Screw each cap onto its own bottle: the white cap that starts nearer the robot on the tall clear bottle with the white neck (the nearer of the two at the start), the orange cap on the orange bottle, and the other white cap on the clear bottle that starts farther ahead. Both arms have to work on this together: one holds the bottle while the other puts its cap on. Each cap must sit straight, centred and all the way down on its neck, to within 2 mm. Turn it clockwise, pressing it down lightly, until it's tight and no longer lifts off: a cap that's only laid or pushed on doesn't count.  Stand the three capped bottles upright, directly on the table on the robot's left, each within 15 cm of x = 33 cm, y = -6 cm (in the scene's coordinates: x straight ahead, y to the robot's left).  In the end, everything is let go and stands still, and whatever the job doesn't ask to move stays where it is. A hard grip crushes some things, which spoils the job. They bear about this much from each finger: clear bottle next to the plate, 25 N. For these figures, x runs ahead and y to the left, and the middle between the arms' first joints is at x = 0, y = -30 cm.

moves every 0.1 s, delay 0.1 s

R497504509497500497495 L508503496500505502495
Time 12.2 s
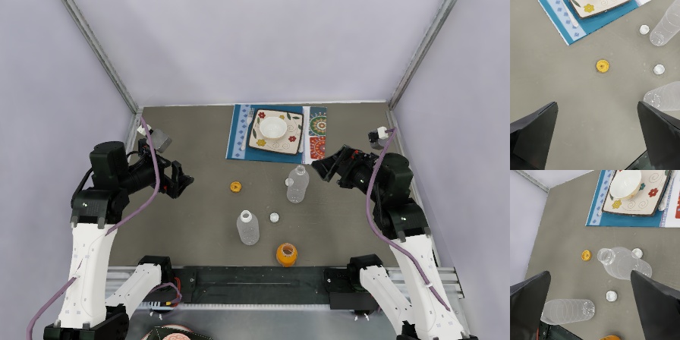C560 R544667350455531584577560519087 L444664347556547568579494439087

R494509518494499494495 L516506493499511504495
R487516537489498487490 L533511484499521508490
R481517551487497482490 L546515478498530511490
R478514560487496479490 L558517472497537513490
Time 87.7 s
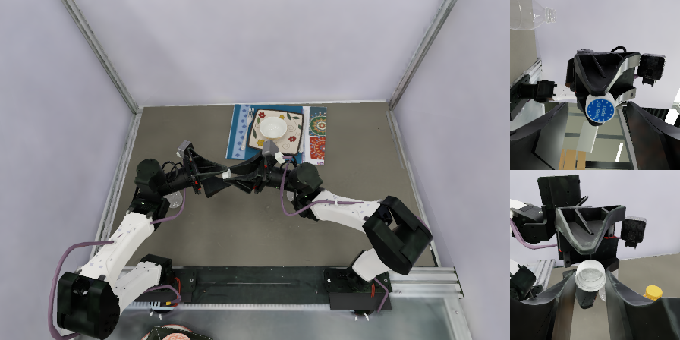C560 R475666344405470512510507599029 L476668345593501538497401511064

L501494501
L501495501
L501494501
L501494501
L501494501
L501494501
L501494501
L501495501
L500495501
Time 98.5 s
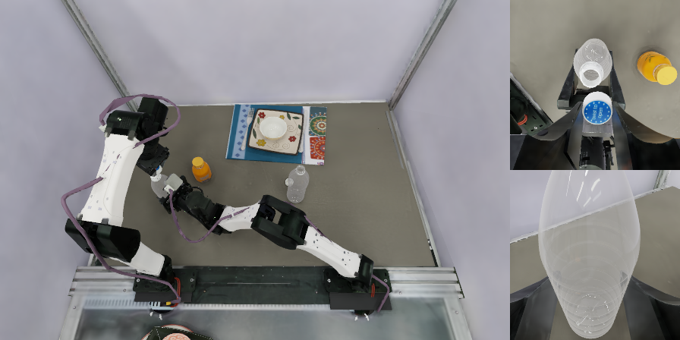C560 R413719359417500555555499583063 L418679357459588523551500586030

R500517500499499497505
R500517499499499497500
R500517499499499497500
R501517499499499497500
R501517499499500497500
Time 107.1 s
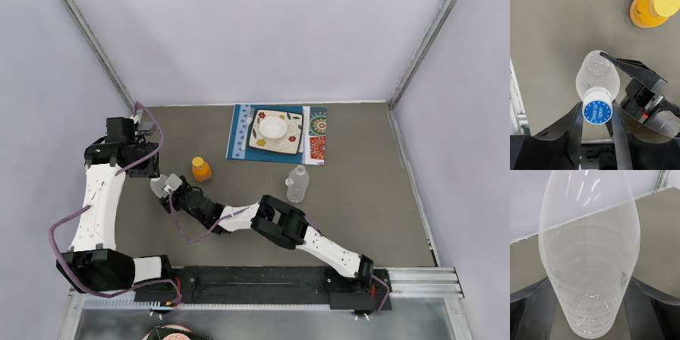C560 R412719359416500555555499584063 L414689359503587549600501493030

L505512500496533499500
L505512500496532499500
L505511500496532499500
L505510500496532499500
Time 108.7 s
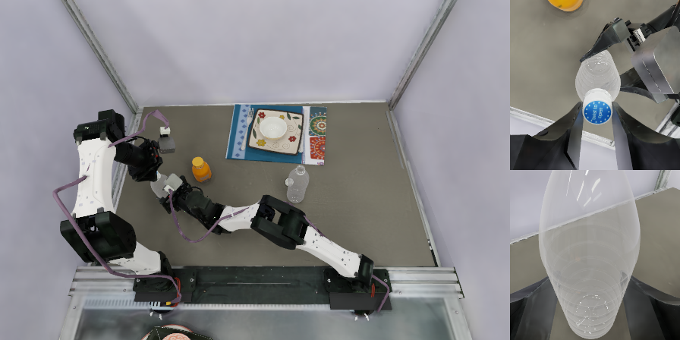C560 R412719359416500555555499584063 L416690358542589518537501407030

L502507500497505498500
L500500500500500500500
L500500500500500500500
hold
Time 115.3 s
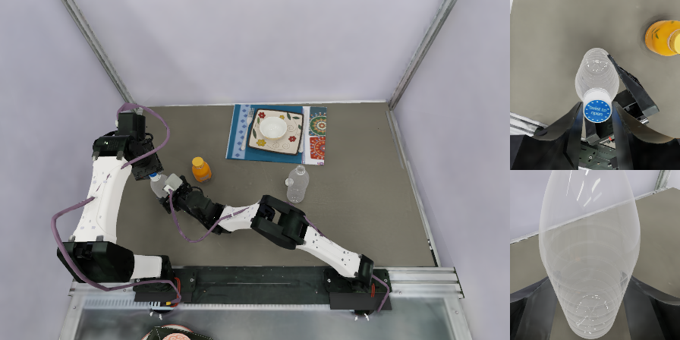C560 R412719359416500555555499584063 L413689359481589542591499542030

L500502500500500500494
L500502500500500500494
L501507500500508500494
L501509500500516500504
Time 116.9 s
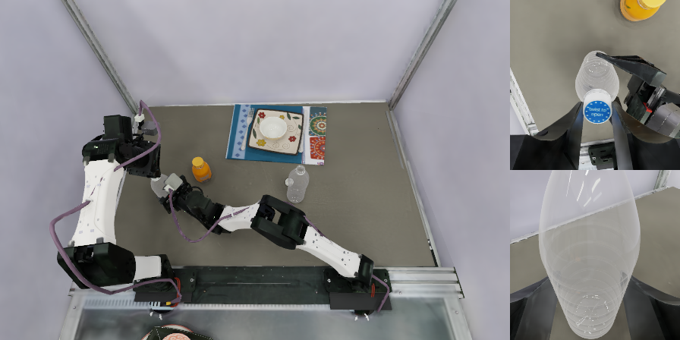C560 R412719359417500555555499583063 L415689360509588547598499482030

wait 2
L499498499
L499495498499500499500
L499493498
L499491497
L500488497
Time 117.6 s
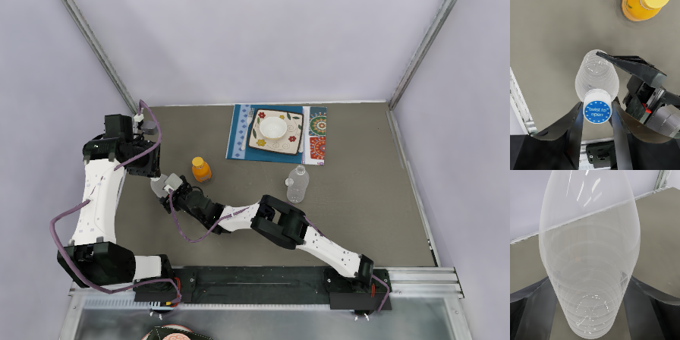C560 R412719359416500555555499584063 L415689360508589546599499484030

L500486498
L500500500500500500500
R500502501 L500500500
R501503501
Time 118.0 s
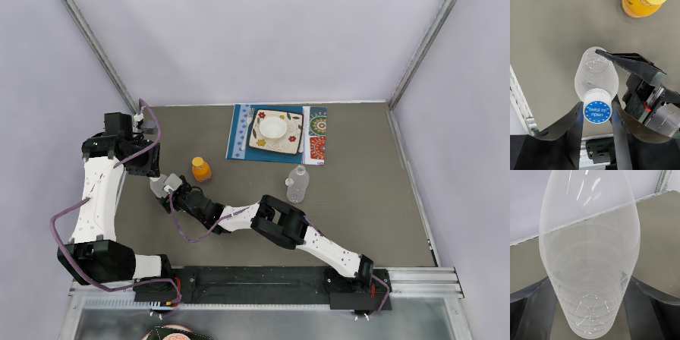C560 R412719359416499554554499584063 L415688359508590544599499484029

R501502501
R500503500
R500501501 L500501500
R500500501 L501503500502500499500
R500499501499501501523 L501502500502500499518
R500497501500501501523 L501500500502500499518
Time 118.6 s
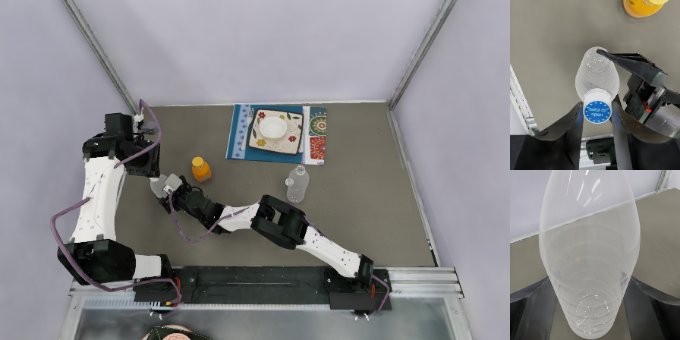C560 R412719359416500554554498584065 L414689359508589544599499484030

R500496501500501502519 L501500500502500499515
R499491501501501504500
R499489502501501505500
R499488502501501505500
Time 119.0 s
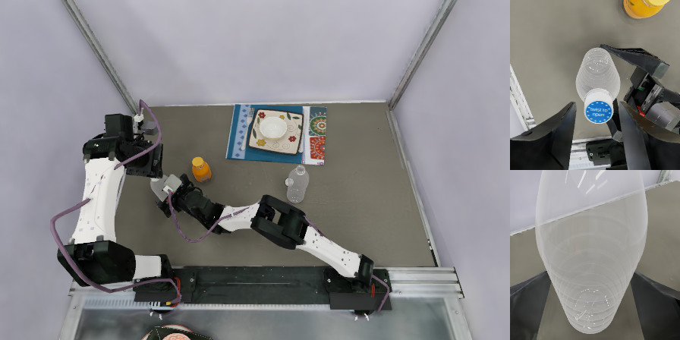C560 R413722359416504554554498584085 L414689360508589545599500484047

R499488502501501505500
R506484497501501505500
R513479493501501506500
R530470483501501506500
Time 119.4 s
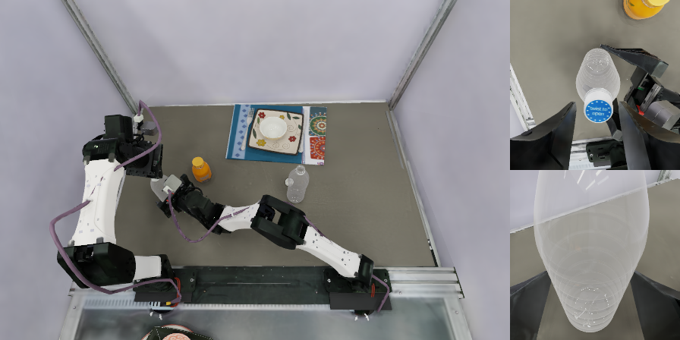C560 R413724359416506554554497584085 L414689359507589546599500484047

R541449476503501509500
R554426490501505511495
R558411505500508513495
R564419526496512511495 L501490497
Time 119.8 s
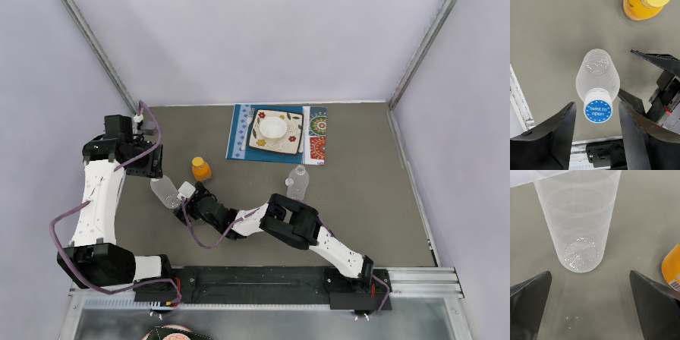C560 R429726353418517555555495583083 L415689359508588546599500484047

R570441541492516506490 L500479495
R577467553488519500495 L517469494500506499540
R579486551485519496490 L535462494501512498540
R578493544483517495490 L563478493500520496530
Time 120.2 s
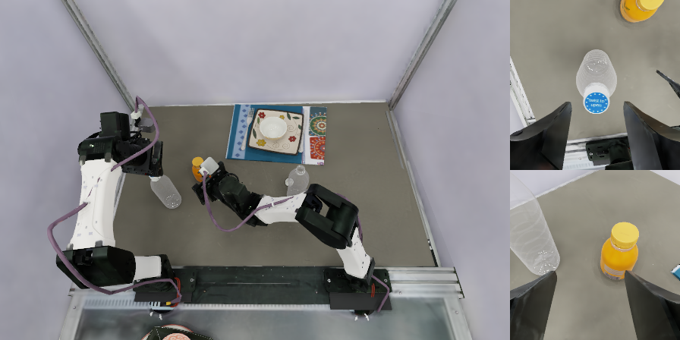C560 R451708365427518566567501574074 L416683359509587549598500482071

R576491540482517495495 L583497492498526495500
R574487539482516496490 L591510491497526495500
R573484539482516497490 L591514493498525495500
R571483539482514498495 L591514500502521494500
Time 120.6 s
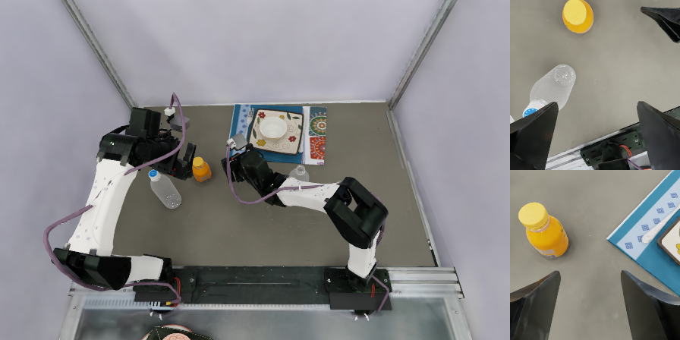C560 R477708380444537575581505558062 L441679356526585545589496455086

R568478540484513499500 L591512507504519494500
R569479536485510499500 L593507510508517493500
R571482532486508498500 L595503513511515493500
R573491524486505497500 L596498512514514492500
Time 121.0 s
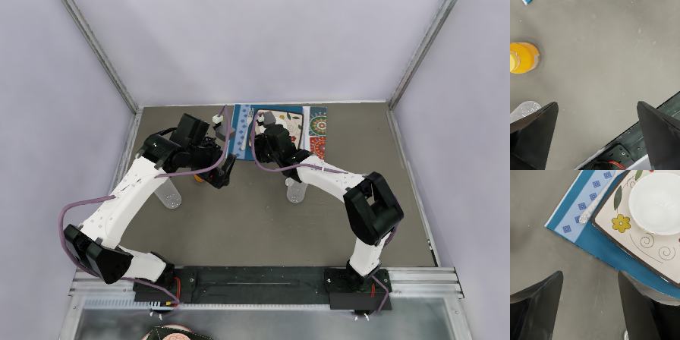C560 R502708393461554574590508542060 L470684354542583537575492434086

R574496519486503496500 L597493510516513491500
R574504510487499496500 L593491510517511491500
R573509506487497496500 L590491509517509490500
R567515499488494497500 L576498512515506491500
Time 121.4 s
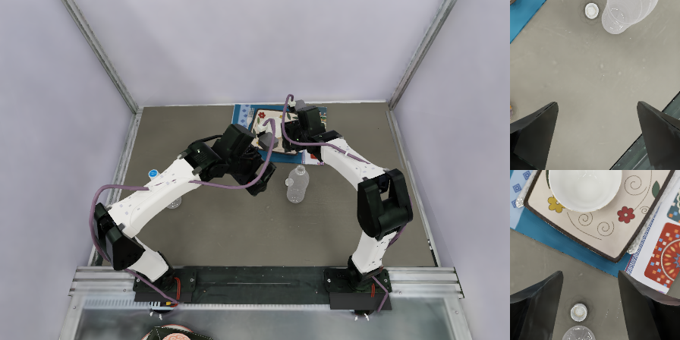C560 R530710399471569566595509531060 L498686352554577535561494421086

R560517496489492498500 L564505515512503492500
R546517494492491500500 L545506518510500494500
R536517494494490501500 L533504519508498495500
R522512495497491502500 L521498515507498496500
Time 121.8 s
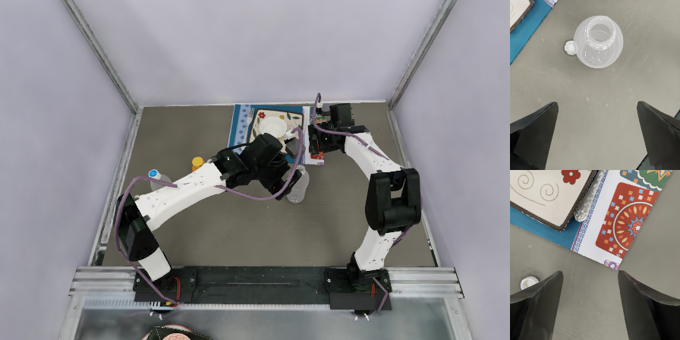C560 R552717397474579556595511530060 L515691353560572536555496417086

R514510496498492502500 L514493512506498497500
R503507499500493502500 L510492509505498498500
R497506500500494502500 L509494507504498498500
R494505502501496502500 L508494506504499499500
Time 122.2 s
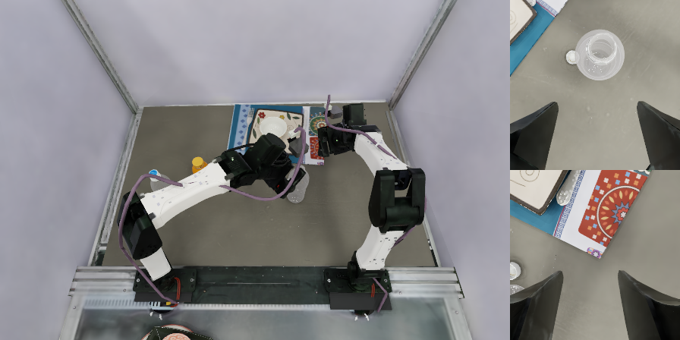C560 R559718395471581552593512534060 L518692354561570538556497417086

R494504502501497502500 L508494506504499499500
R495503503501498503500 L508495506504499499500
R495503503501498503500 L508495505504499499500
R495503503501498503500 L508495505504499499500
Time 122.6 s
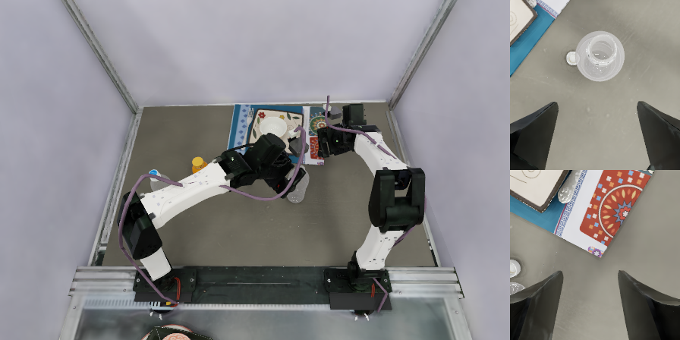C560 R559719394470581551593512535060 L518692355561569539556497417086

R495503504501498502500 L507496505503499499500
R495503504502498502500 L507496505503499500500
R495503504502498502500 L506496505503499500500
R495502505502499502500 L506496505503499500500
R495502505502499502500 L506496505503499500500
R495503505502499502500 L506496505503499500500
R496502505502499502500 L506496505503499500500
R496503505502499502500 L506496504503499500500
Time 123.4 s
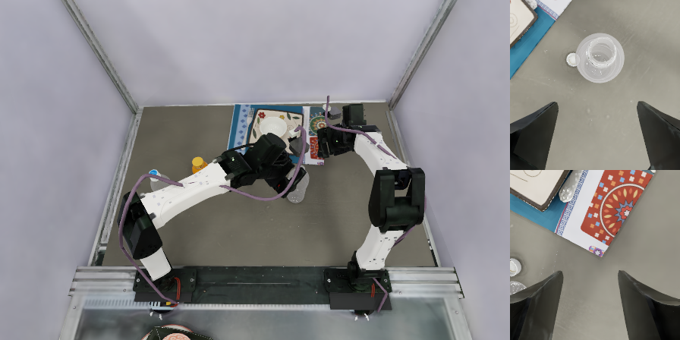C560 R558719394470581550593512536060 L518691355561569539556497417086

R496502505502499502500 L504496503
R496502505502499502500 L502497503
R496502505502499502500 L501498502
R496502505502499502500 L501498502
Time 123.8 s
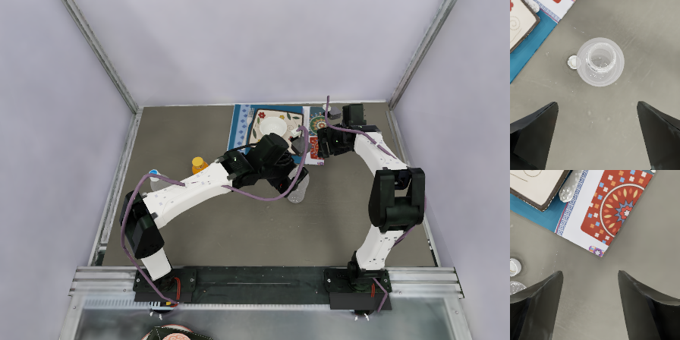C560 R558719394470581550593512536060 L519691355561568540556499417087

R495502505502499502500 L501497502
R496502505502499502500 L502498502
R497502505 L502497502
R498501505 L502497502
R497501505 L502498502
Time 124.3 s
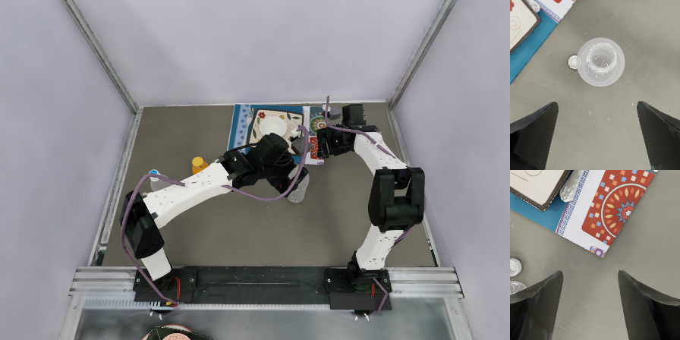C560 R558719394469581550592513536060 L519691356561568541556499417087

R497501505 L501498502
R497500505 L501498501
R498500505 L501498501
R498500505 L507505504
R498500505 L512511507
R498500505 L520521512
R498500505 L525527515
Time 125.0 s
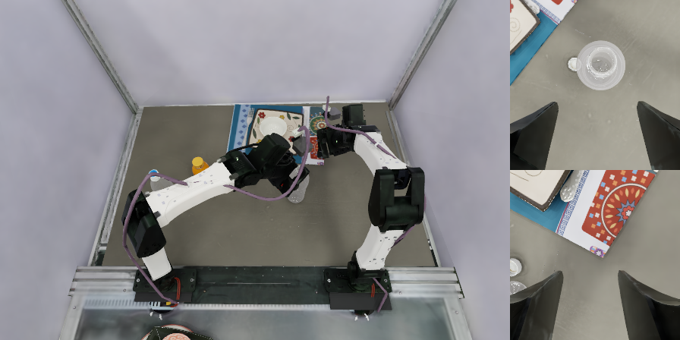C560 R558719394469581550592513536060 L521693356560569541556499417087

R498500504 L527526516
R498501504 L526523517502500497500
R498501503 L522514514502500496500
R498501503 L518507512503500496500
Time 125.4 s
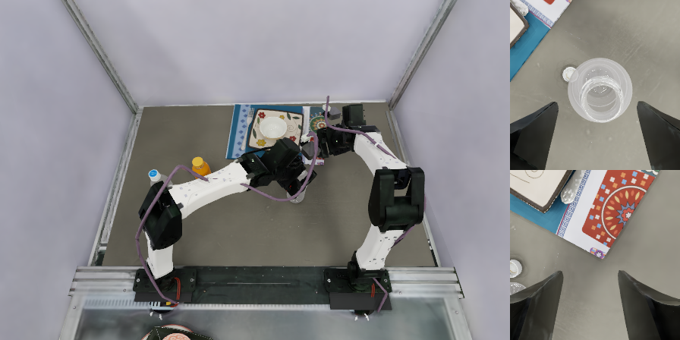C560 R558719395469581550592513536060 L527704360559571539556499417087

R498501503 L513500509502500496500
R499501503 L510496507502500497500
R499500503 L507495505502500497495
R499500503 L505496503501500498495
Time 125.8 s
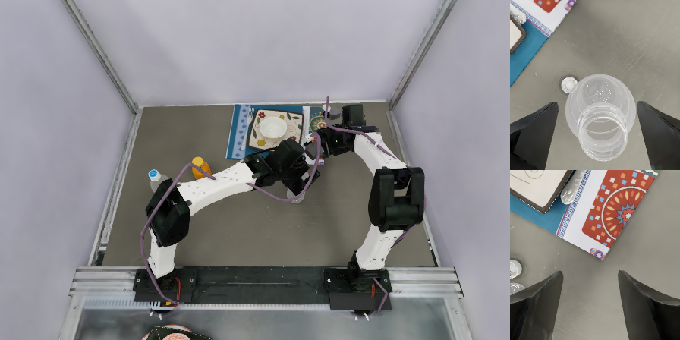C560 R558719395469580551592513536060 L530706362560569540556499417086

R499500502 L503498502501500498495
R499500502 L502498502501500499490
R499500502 L502499502501500499495
R499500502 L502499501500500499490
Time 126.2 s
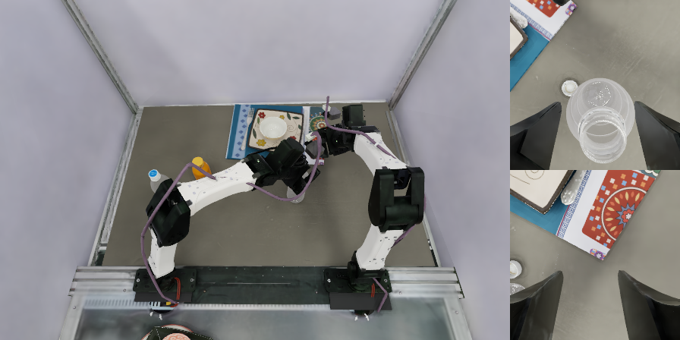C560 R558719395469580551592513537060 L531706363561568541556499417077

R499500502 L501499501500500499490
R499500502 L501499501500500499495
L501499501500500499490
L501499501500500499490
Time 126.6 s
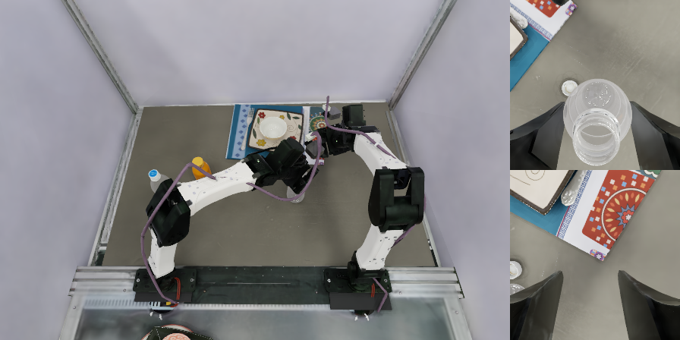C560 R558719395469580551592513537060 L531706363561568541556499417067

L501499501500500499495
L501499501500500499490
L501499501500500500495
L501500501500499500495
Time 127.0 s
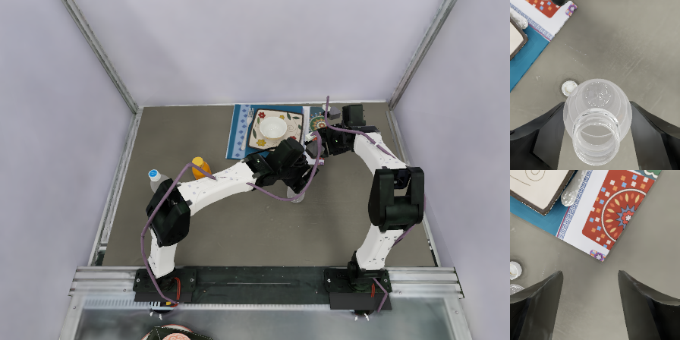C560 R558719395468580551592513537060 L531706363561568541556499417066

L501489501500499500495
L500478501500500500505
L500463500
L497455498
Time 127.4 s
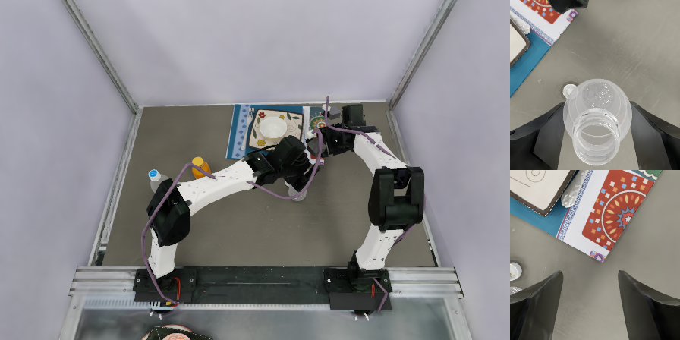C560 R558719396468580552592513537060 L533702364562566542556499417066

R489501495498498499500 L474458495496490504500
R477501491496495497500 L451467492493480506500
R456507478490493492500 L421491490491469508500
R440512466484492487500 L401497490492461507500
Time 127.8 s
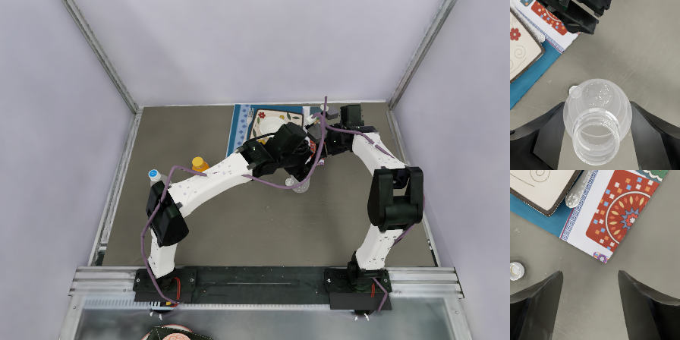C560 R554720395467580550591513539060 L530689364560566546563497422066

R433508456483494483500 L389501492496459504500
R435499454486497481500 L386503500499459502500
R454503460491501483500 L388507503501462501500
R470512469495503485500 L391509504503466501500
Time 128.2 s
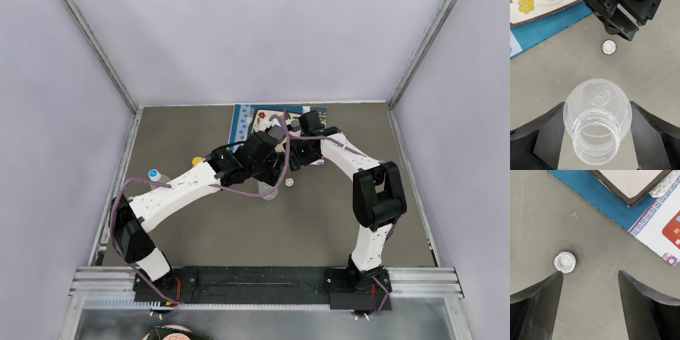C560 R530724382472590533586509550060 L500689361538571559586497449066

R492520482497505488500 L394506500504472501500
R505523491498506491500 L396503497505475501500
R511517496500505493500 L402502492505479501500
R508508501501504495500 L408506486504483501500
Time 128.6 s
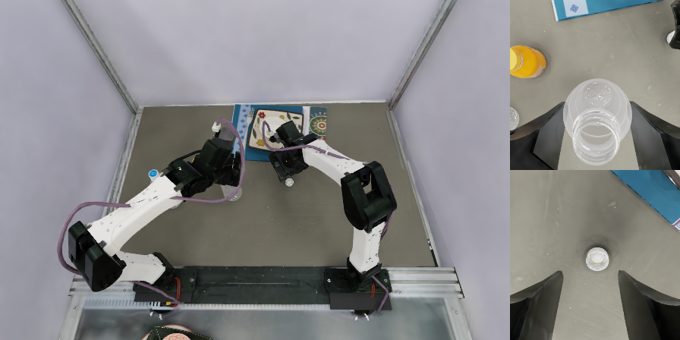C560 R523729375479594529587504550060 L468691361520569569597497475066

R506500504503503497500 L430521485502488502500
R505497505503502497500 L451534486500494503500
R505497504502502497500 L477539491499500504500
R506498503502502497500 L491538496498502503500
